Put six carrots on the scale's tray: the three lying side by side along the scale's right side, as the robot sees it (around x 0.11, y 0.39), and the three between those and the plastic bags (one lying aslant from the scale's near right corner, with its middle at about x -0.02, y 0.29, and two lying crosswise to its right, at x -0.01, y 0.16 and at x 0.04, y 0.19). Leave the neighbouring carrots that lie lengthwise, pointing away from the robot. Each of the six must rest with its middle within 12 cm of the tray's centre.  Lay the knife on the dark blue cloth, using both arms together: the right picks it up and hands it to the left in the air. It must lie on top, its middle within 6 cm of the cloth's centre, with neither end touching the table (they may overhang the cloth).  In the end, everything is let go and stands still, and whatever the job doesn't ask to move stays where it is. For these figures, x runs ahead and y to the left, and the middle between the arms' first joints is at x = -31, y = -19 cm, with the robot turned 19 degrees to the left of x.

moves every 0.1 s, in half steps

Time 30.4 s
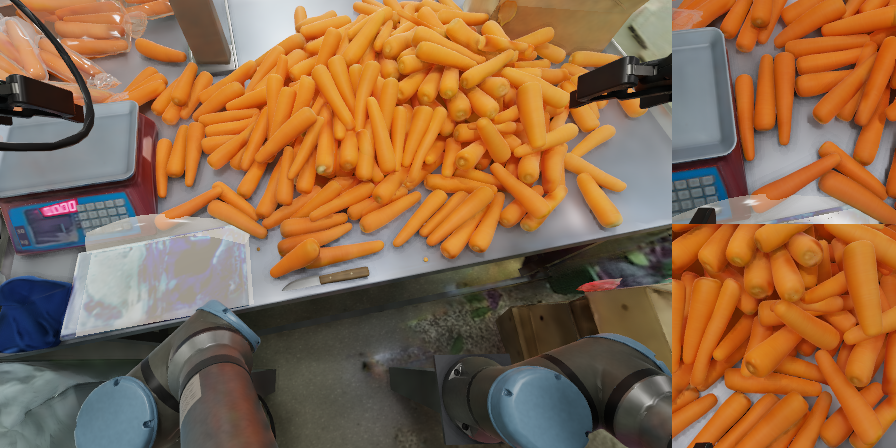C567 R594580332501588548600499500087 L412582326499588548600499504088

L495512506499504502500
L483544522491516506500
L470594543483534512500
L463646559475552516500
L469690564470564520500
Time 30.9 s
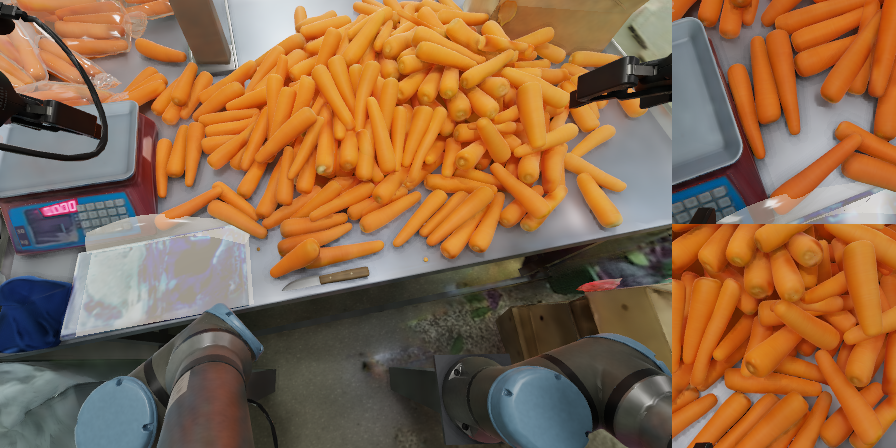C567 R594580332501588548600499500087 L406600334502592538598506480088

L484720561464574521500
L505738549463580519500
L523740530464582518500
L536724509465578516500
L539694492470570513500
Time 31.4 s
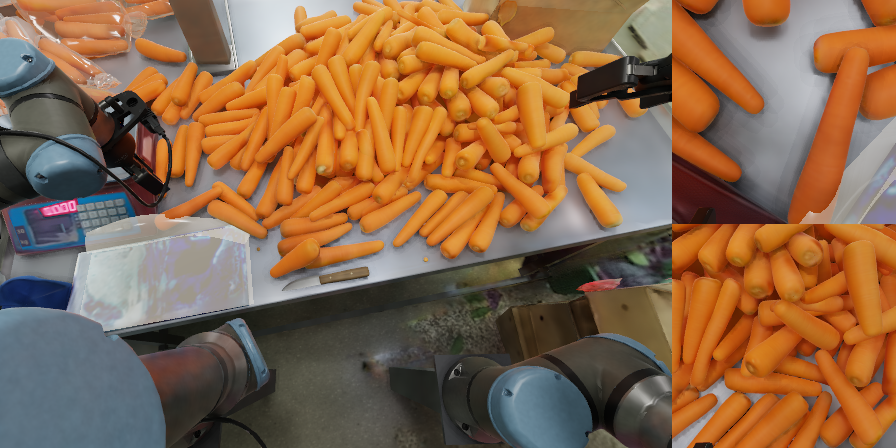C567 R594580332501588548600499500087 L409652342502600509567505426088

L535648484477556510500
L524594485486536505500
L512540491493516502500
L504510498
hold
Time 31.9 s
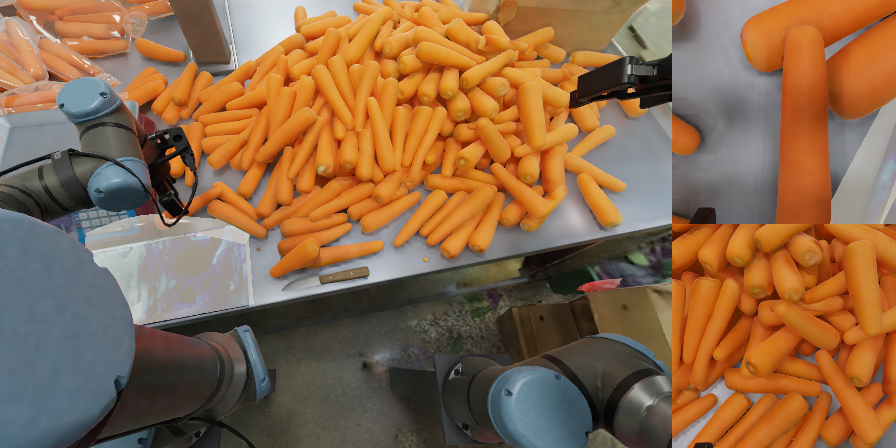C567 R594580332501588548600499500087 L413668340500600500550500413088

hold
hold
hold
L500512500500500500464
L500524500500500500464
L501534498500500500465
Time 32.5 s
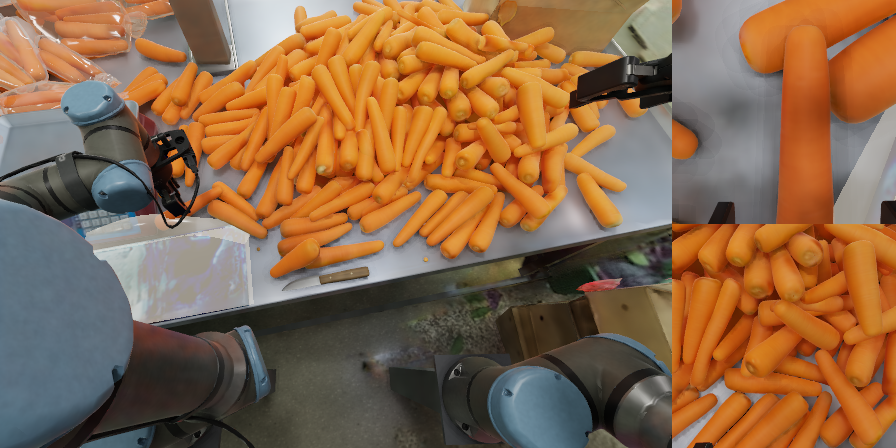C567 R594580332501588548600499500087 L413670340500600500550500413064

L501534498500500500481
L501532498
L503526500
L501524498
L501522498
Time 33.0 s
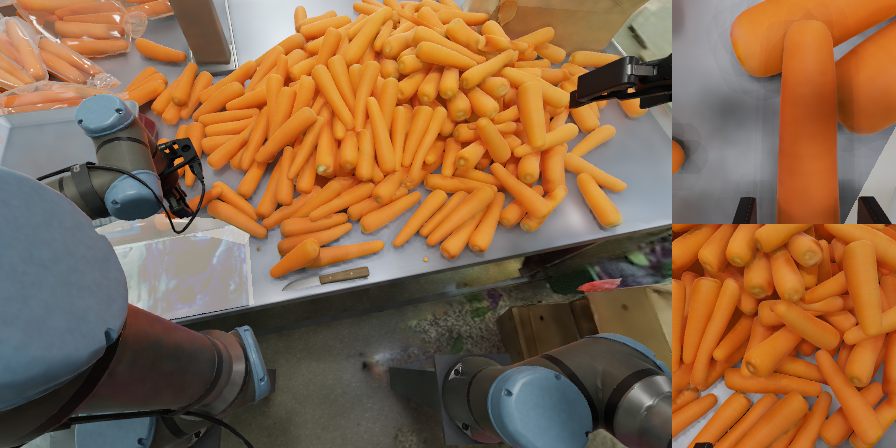C567 R594580332501588548600499500087 L413676340500600500550500413052

L501516498
L500510500
L500508500
L501508498
L500506497
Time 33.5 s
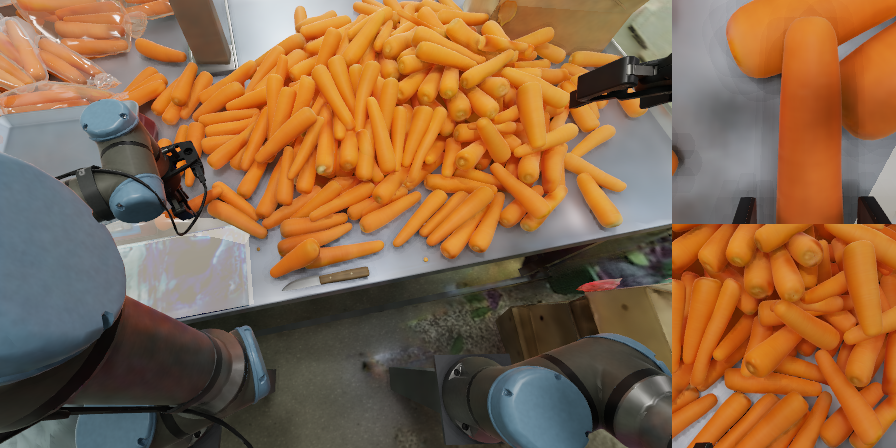C567 R594580332501588548600499500087 L413678340500600500550500413052

L501504498500500500460
L500504500500500500460
L500502500500500500460
L500502497500500500464
L500496497500500500466
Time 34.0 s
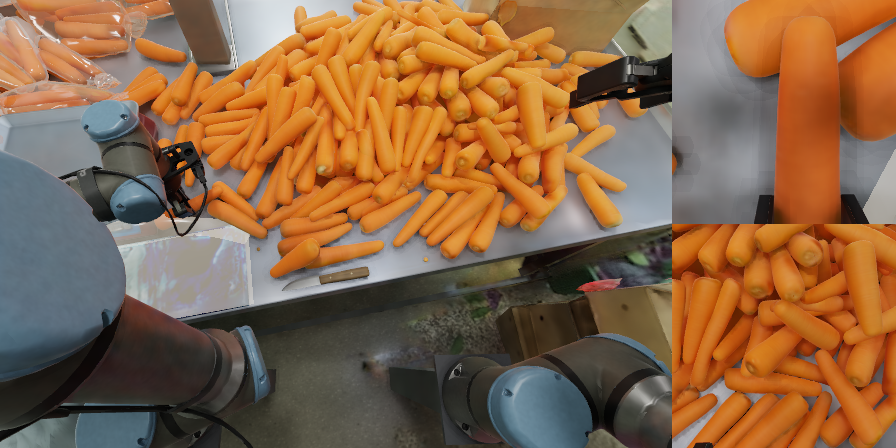C567 R594580332501588548600499500087 L414679340500600500550500413034

L501492498500500500466
L500480500500500500466
L499472502
L499468502
L499470502
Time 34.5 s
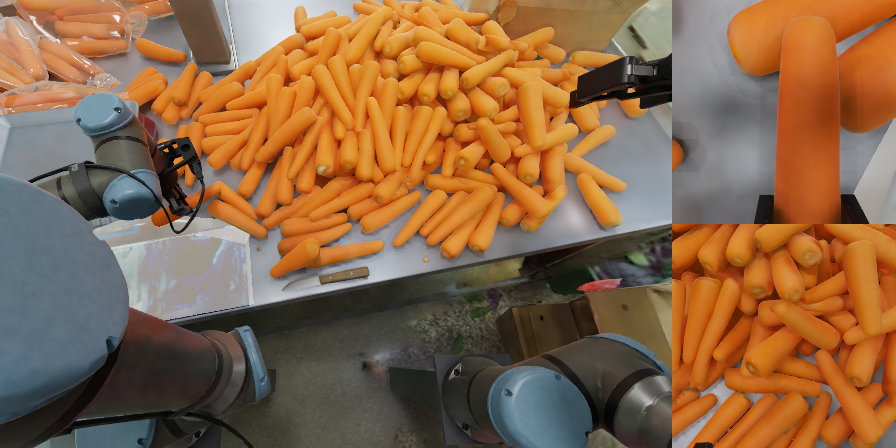C567 R594580332501588548600499500087 L414675339500600500550500413034

L499480502
L499490502
hold
hold
L499484512
L503446540
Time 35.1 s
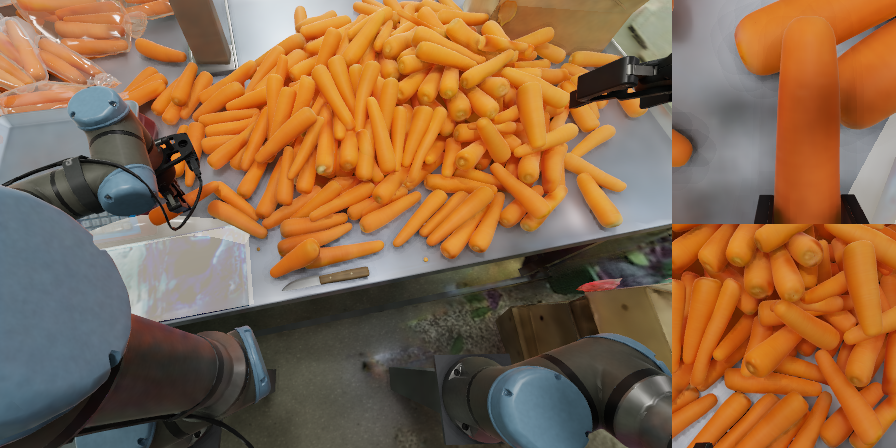C567 R594580332501588548600499500087 L414671341500600500550500413034

L510396570
L518360582
L522358570
L521396546
L511450521
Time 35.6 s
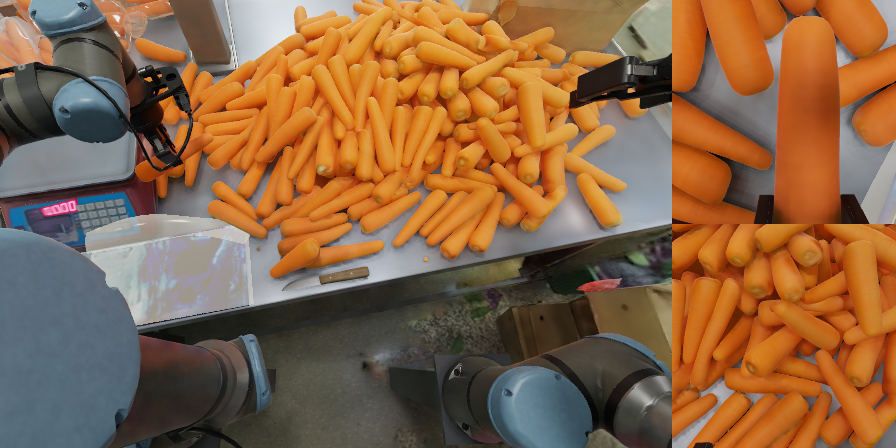C567 R594580332501588548600499500087 L417645355500600500550500413034

L504488505
hold
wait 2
L486498505498494499490
L447494523497478500490
L392490546493456502490
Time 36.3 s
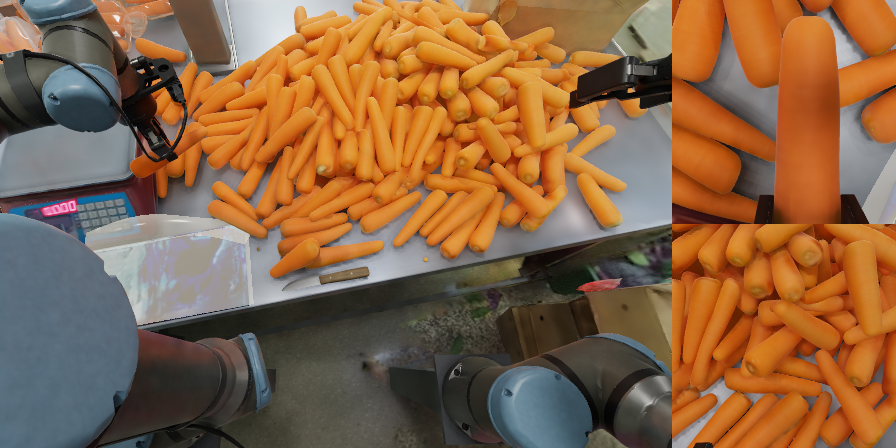C567 R594580332501588548600499500087 L415644357500600500553499415034

L333490562489436504490
L287492562488422503490
L253498551486412505490
L236506531485406506490
L232514506484406508490
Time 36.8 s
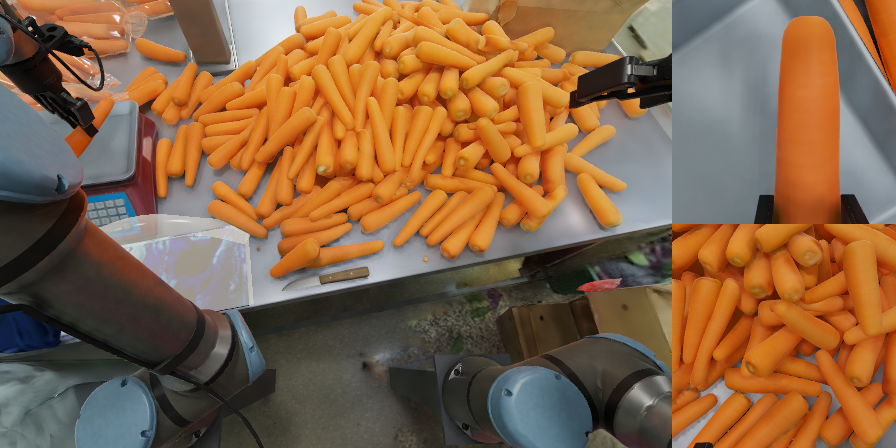C567 R594580332501588548600499500087 L361642369500599489595497469034

L248522482485414506490
L281524467488426506490
L329524464489442504490
L393518472493462502490
L452510487497484500490
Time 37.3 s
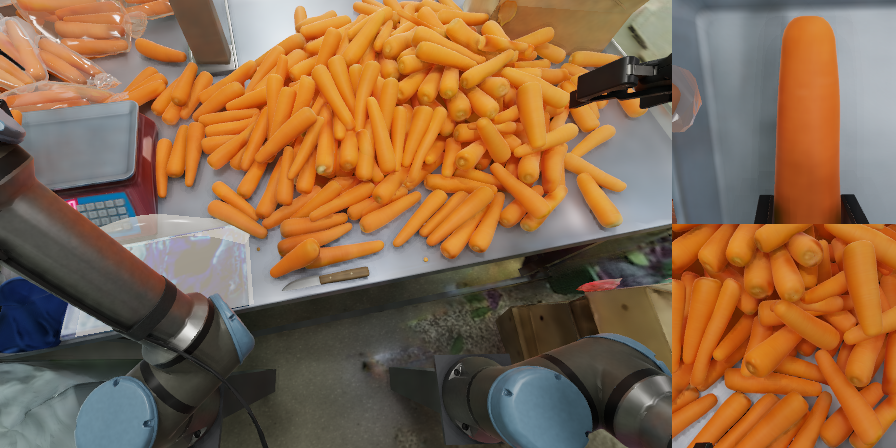C567 R594580332501588548600499500087 L321646363503598481599500517034

L491504496
hold
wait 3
L500510500
L500520500
L498524499500498500490
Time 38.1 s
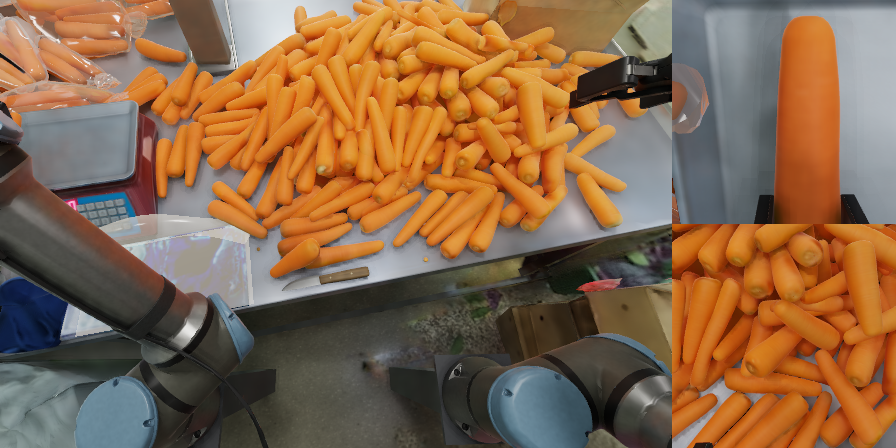C567 R594580332501588548600499500087 L320648363503598482599500517034

L498526499
L498524499
L500518500
L500514500
L500512500
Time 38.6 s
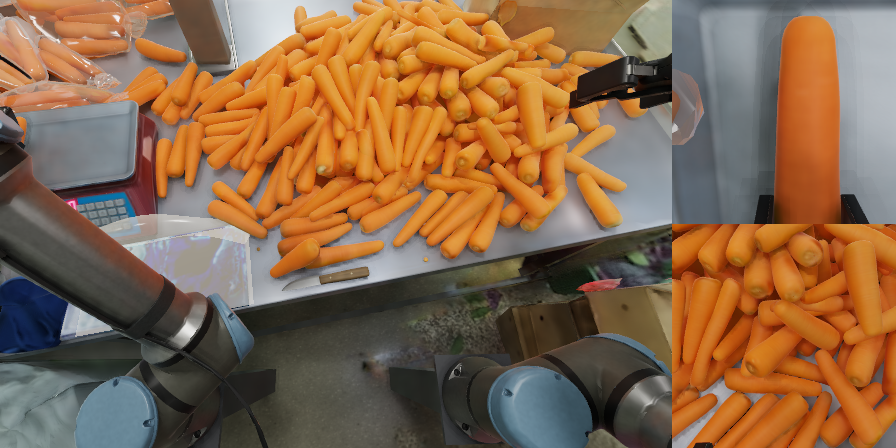C567 R594580332501588548600499500087 L320651363503598482598500518034

L500512500500500500514
L500508500498500499509
L500506500498500499509
L500502500498500499505
L500490500
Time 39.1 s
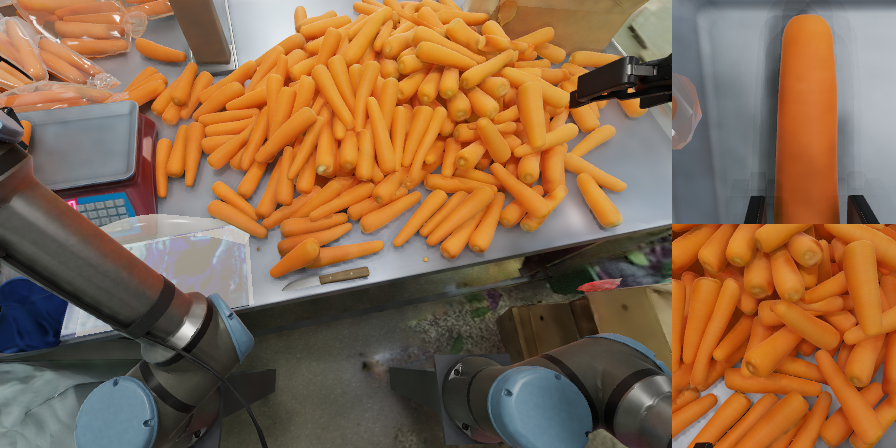C567 R594580332501588548600499500087 L320652363504598481598500518043

L500478500
L500474503
L500472503502500501495
L499470504500500500495
L500478503500500500495
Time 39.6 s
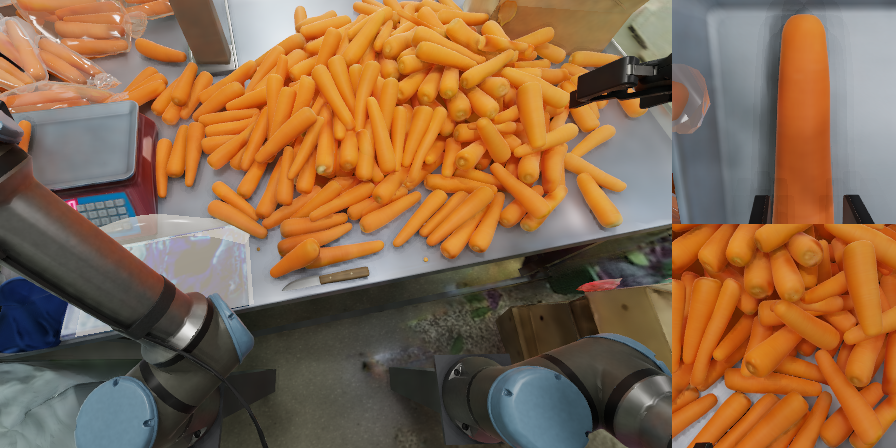C567 R594580332501588548600499500087 L320647363504598481598500518038

L499488502
hold
hold
hold
L534488511502500501500
L622460535506504505500
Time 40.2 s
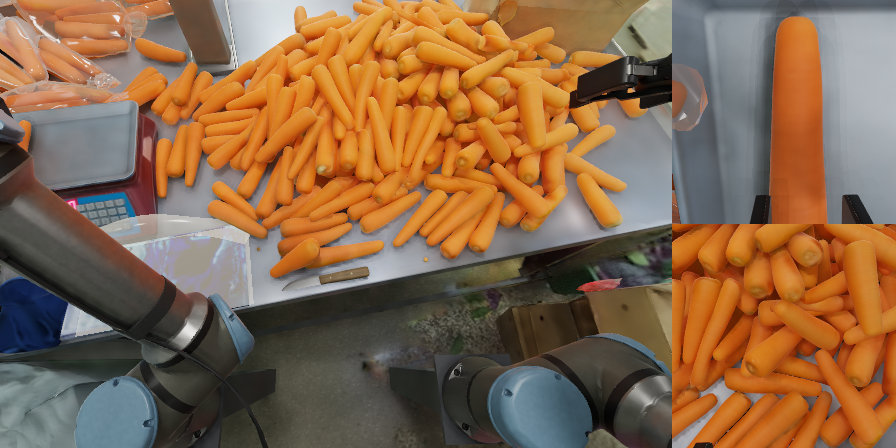C567 R594580332501588548600499500087 L324645364503598482598500518038

L737426554512508507500
L688440540511508506500
L721438522512508504500
L748442500515508504500
L721450497513508502500
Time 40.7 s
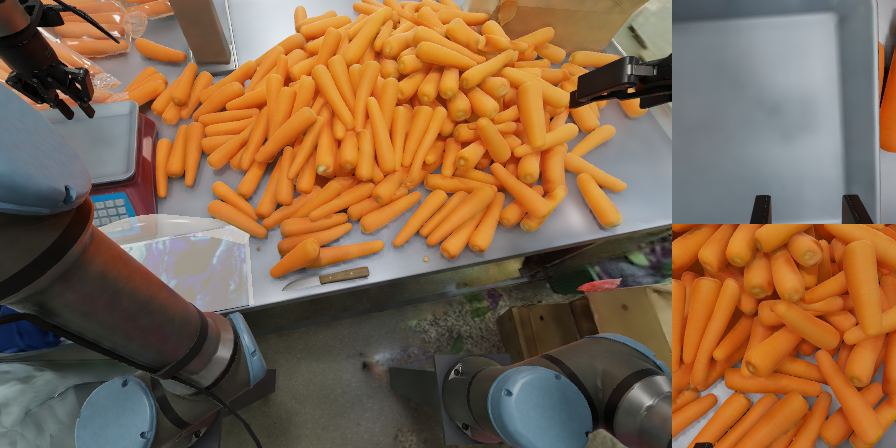C567 R594580332501588548600499500087 L371632371499600490599502512038

L671464479512506501500
L616480480507504500500
L599484482506504499500
L522496497
hold
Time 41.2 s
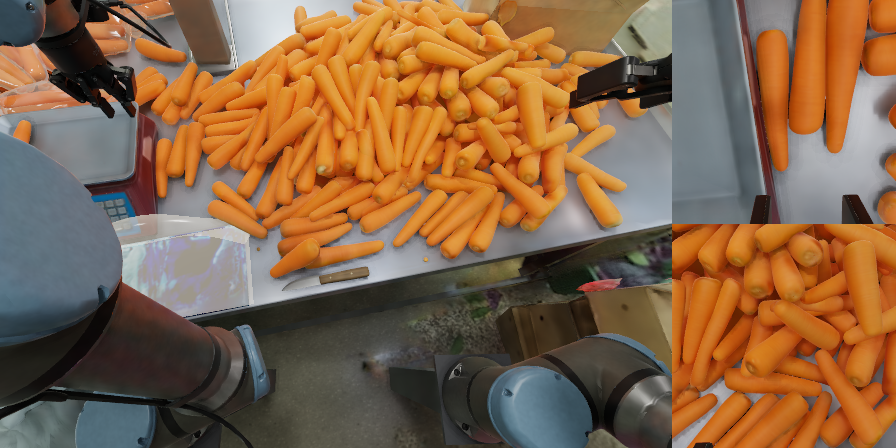C567 R594580332501588548600499500087 L397626368498600496600502509038

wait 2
L502512501
L506542502502500501500
L515584504506502502500
L525620497508504503500
L534640488508506503500
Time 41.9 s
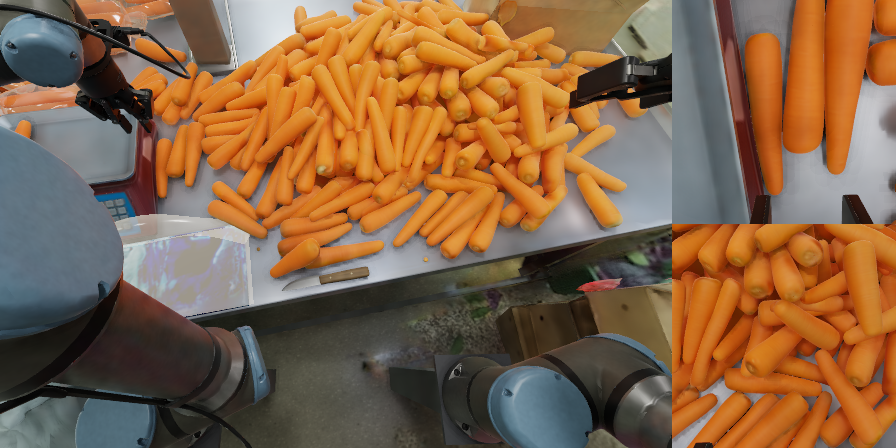C567 R594580332501588548600499500087 L399642368497600500600503508038

L541644479508506503500
L544638468509506502500
L543620463509506502500
L538592463506504502500
L525558474503504502500
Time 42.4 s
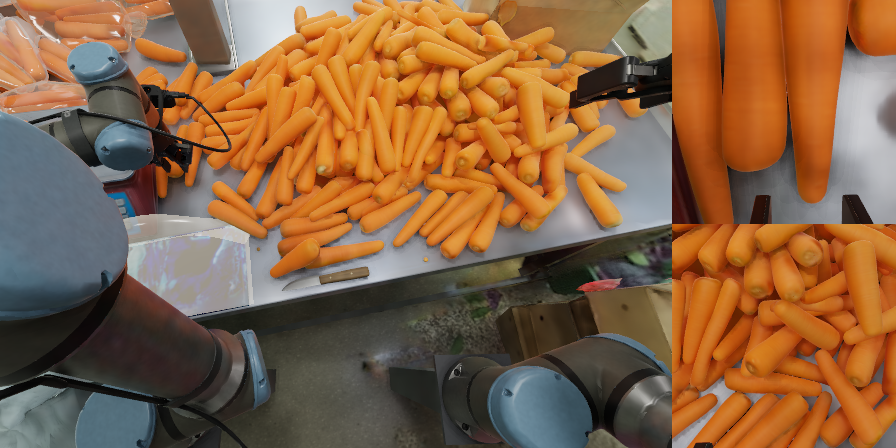C567 R594580332501588548600499500087 L408669361495600506600505504038

L512526487
L504508495
hold
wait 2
L501512498500492500500
L500524500500486500500
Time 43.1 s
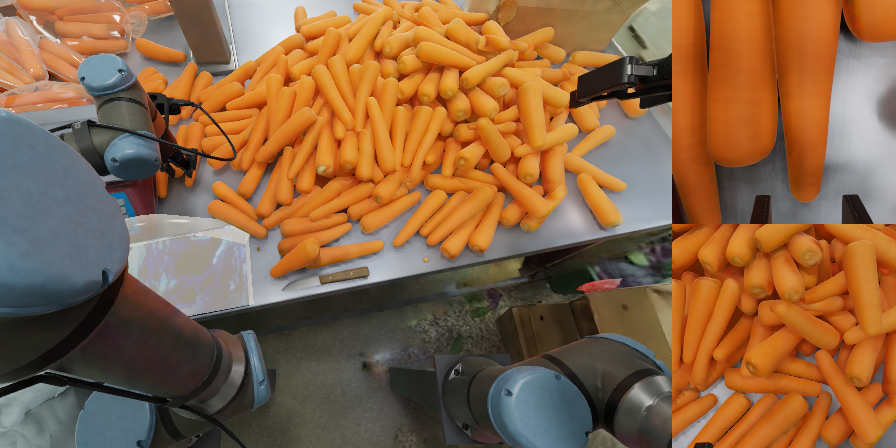C567 R594580332501588548600499500087 L409672360494600506600505506038

L500524500500486500500
L500526500500494500500
L500528500
L499534502
L499528502
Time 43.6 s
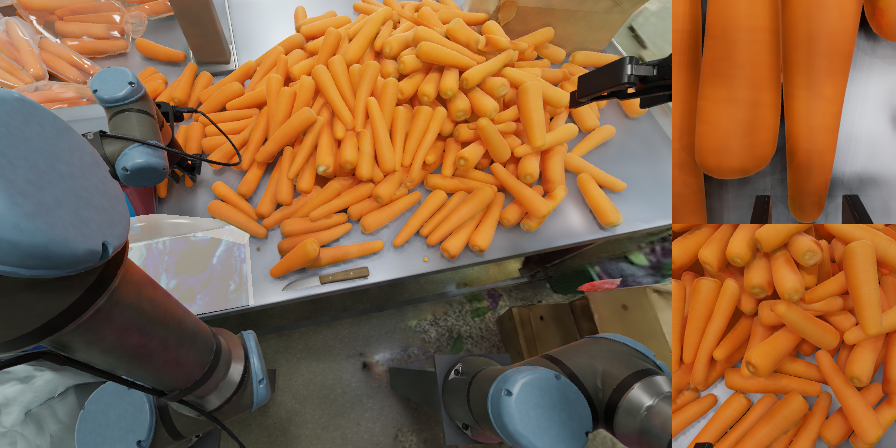C567 R594580332501588548600499500087 L409678360494600506599505510038

L499524502
L499518502
L499514502
L500508500
L500506500
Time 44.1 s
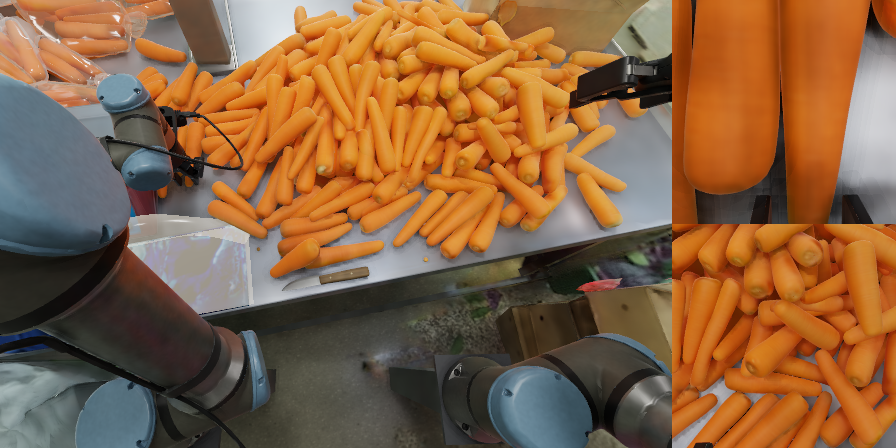C567 R594580332501588548600499500087 L408682360494600506599505510038

L500502500500500500463
L500502500500500500463
L500500500500500500463
L500500500500500500478
L500500500500490500480
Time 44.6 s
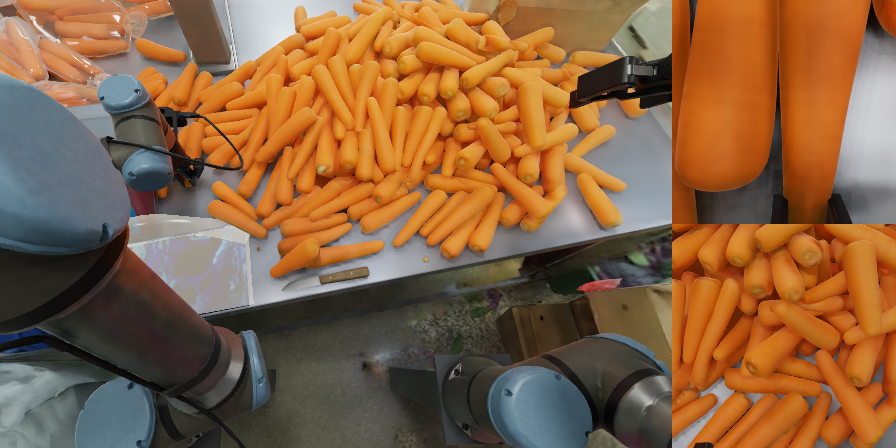C567 R594580332501588548600499500087 L408682360494600506599505510021

L500498500500480500480
L501498496500476500480
L499496494500480500490
L503498482500488500490
L507498475500492500490
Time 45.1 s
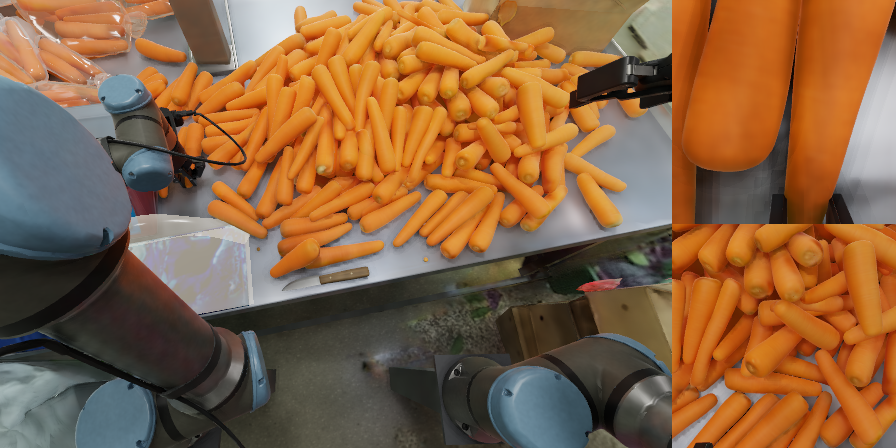C567 R594580332501588548600499500087 L409682358494600505597505524022

L508500466
L509498469500496500490
L507498468499496502490
L509498469500494500490
L509498469
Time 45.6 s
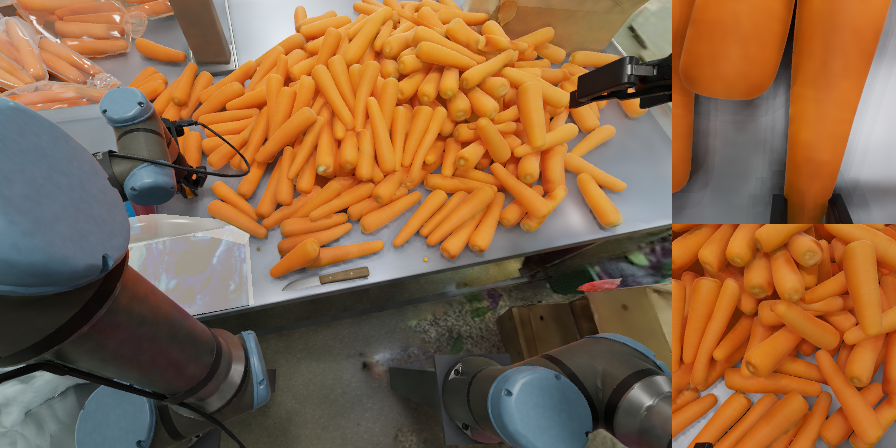C567 R594580332501588548600499500087 L412682351493600505596505527021

L509498472
L508498473500498500490
L511500473500496500490
L507500480
L505500484
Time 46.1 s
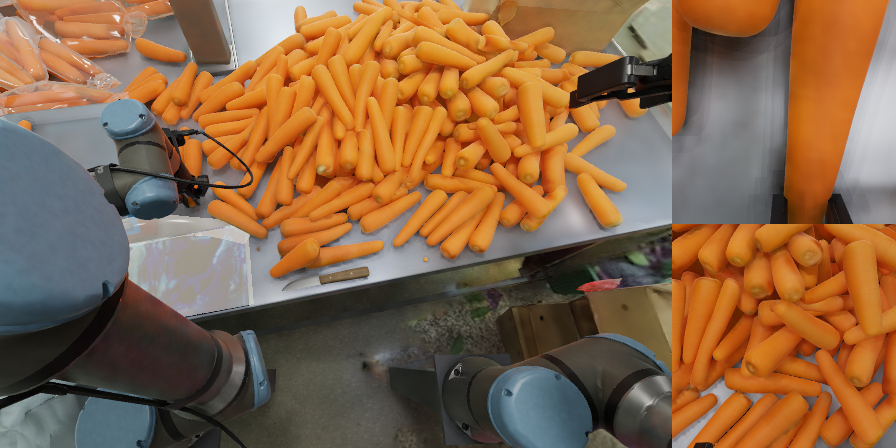C567 R594580332501588548600499500087 L414682345494600504596505529021

L502500487
L502500491502500501532
L500500497502500501532
L499498504500506500532
L500498507500512500523
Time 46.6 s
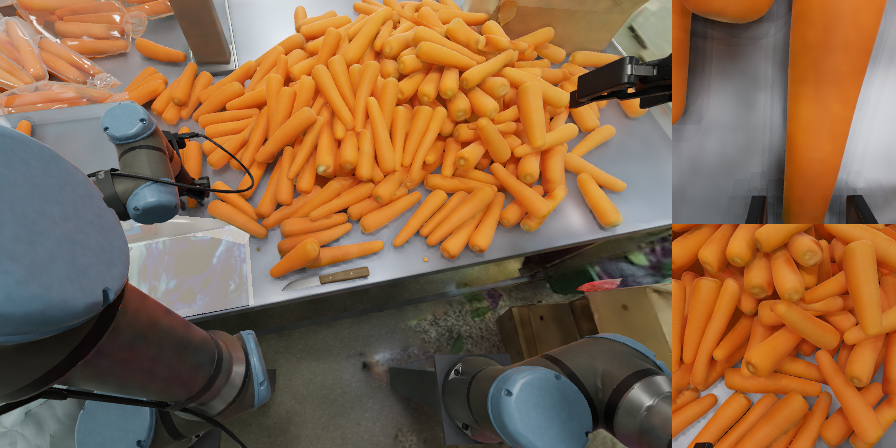C567 R594580332501588548600499500087 L414682344493600505596505528042

L497498520498512499510
L497500528500508497500
L495498534498506496500
L496498532498506496500
L494498531498506496500
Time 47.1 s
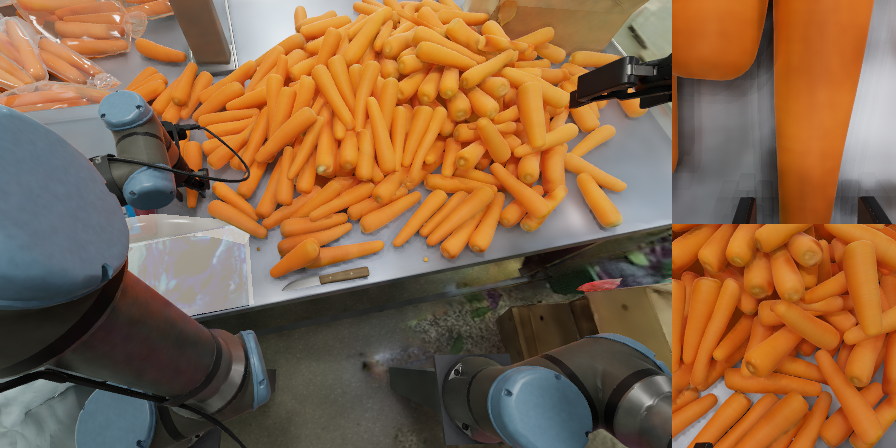C567 R594580332501588548600499500087 L413682350496600504598503521053

L497500530500506497500
L497500530500506497500
L496500532500504497500
L497498528498504496500
L496498525498504496500
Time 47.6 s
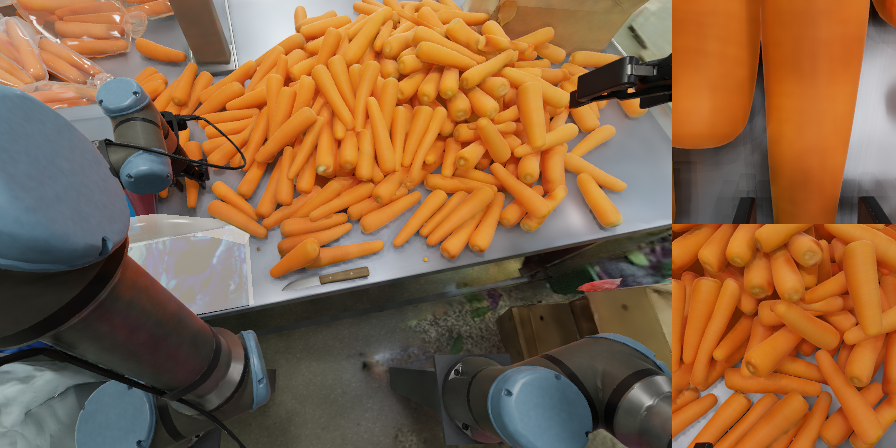C567 R594580332501588548600499500087 L412682357498600503599501517053

L497498523
L498500519
L498500516
L500500507501502498460
L499500504501502498460
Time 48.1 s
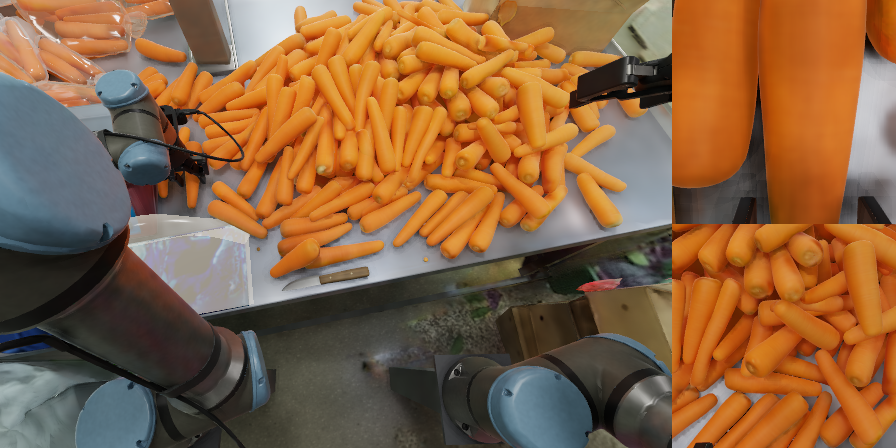C567 R594580332501588548600499500087 L412682360500600503599500515044

L500500500501502498460
L499498502500500500464
L499494502500500500469
L499488504500498500469
L499478504500500500469
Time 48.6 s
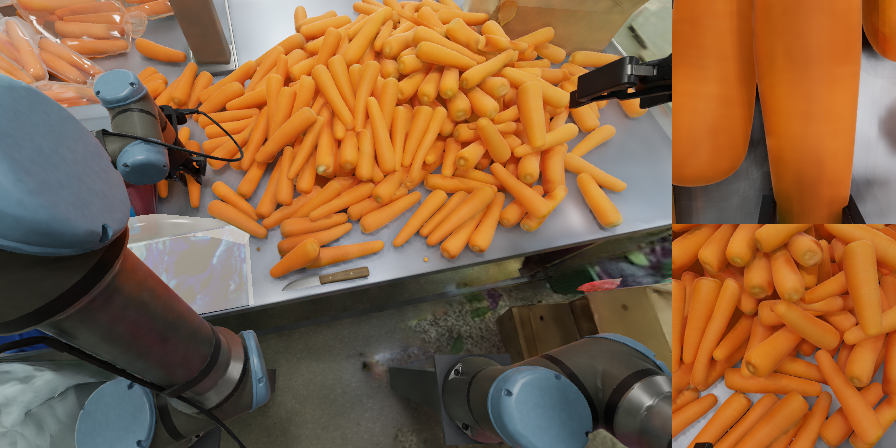C567 R594580332501588548600499500087 L412681360500600503599500515032

L499470504
L500466503
L502466501
L500478500
L500490500
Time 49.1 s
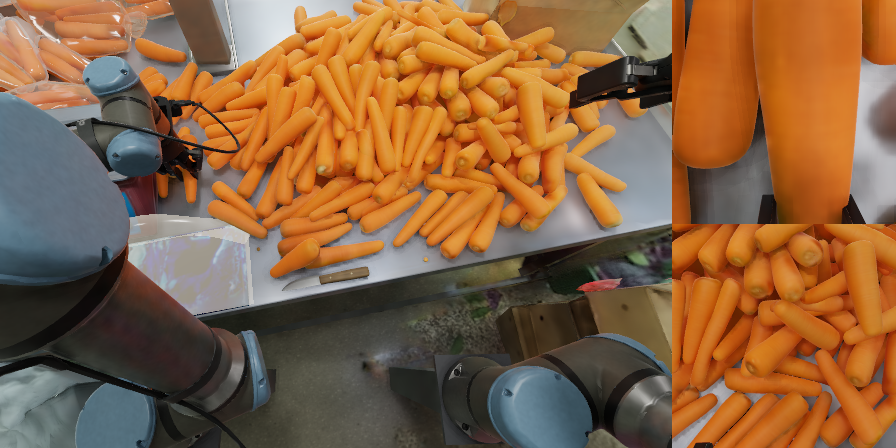C567 R594580332501588548600499500087 L412675360500600503599500515032

hold
hold
L498482499
L494438491
L493384477
L492352461
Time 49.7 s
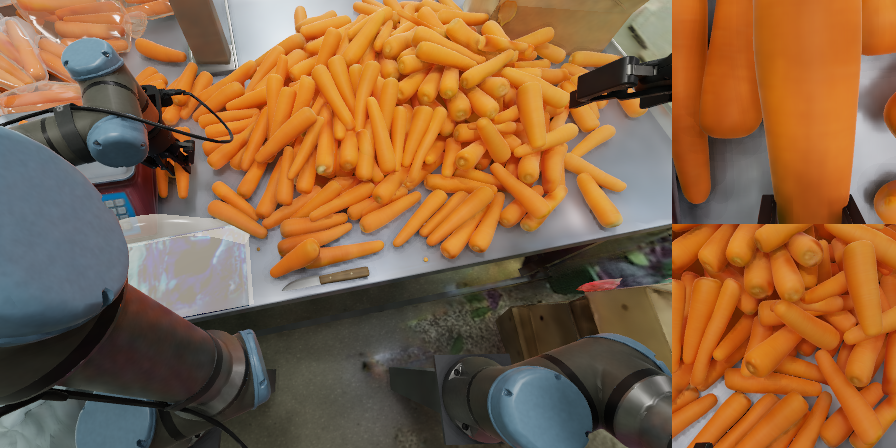C567 R594580332501588548600499500087 L411662357500600503599500515032

L497358455
L499398464
L500450483
L499486494
hold
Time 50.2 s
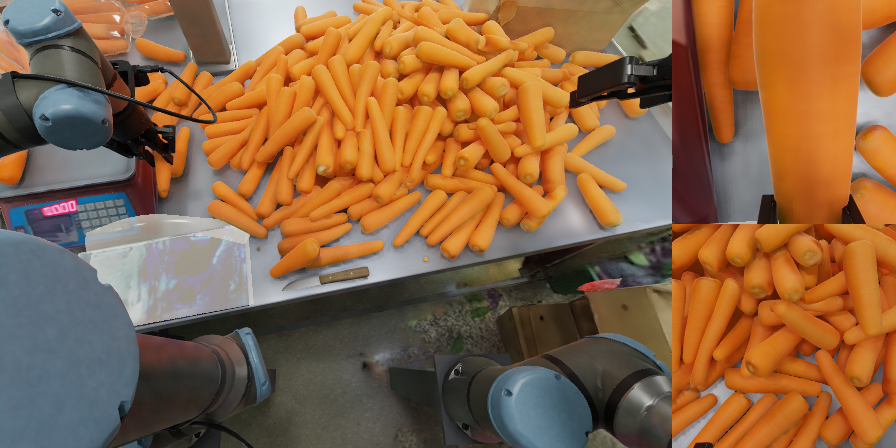C567 R594580332501588548600499500087 L411646352500600503599500515032

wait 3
L455498516501498506490
L339496551499496522490
L191494577495490539490
L256498554497492530490
L225500528493490532490
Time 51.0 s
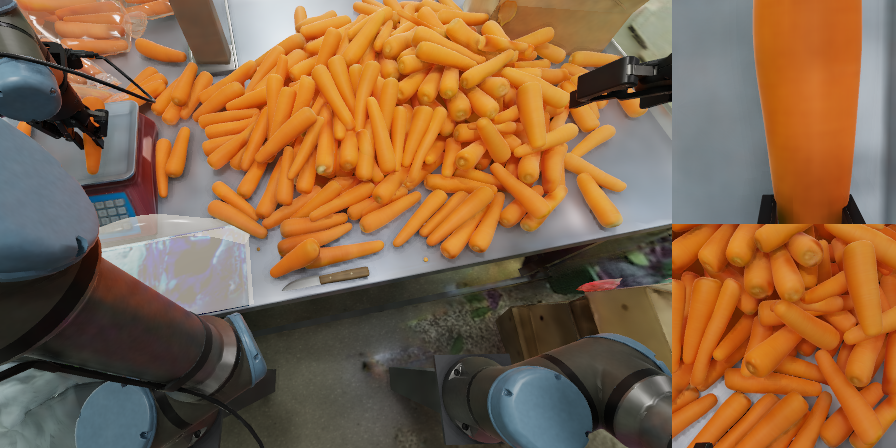C567 R594580332501588548600499500087 L368645362481598501596518519032

L222504503489490532490
L253502501489490527490
L363506489494494515490
L454502495498498506490
L461500495
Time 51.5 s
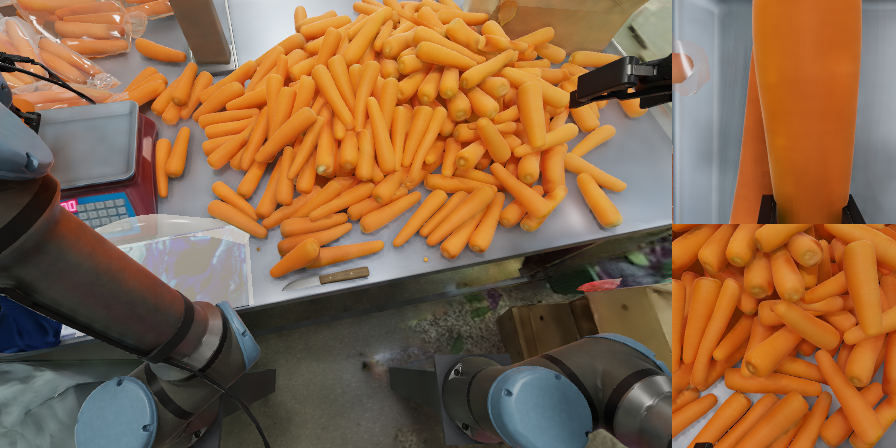C567 R594580332501588548600499500087 L329645361466594494591534523032

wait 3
L500512503
L499522502
L500524500
L501522498
L501522498
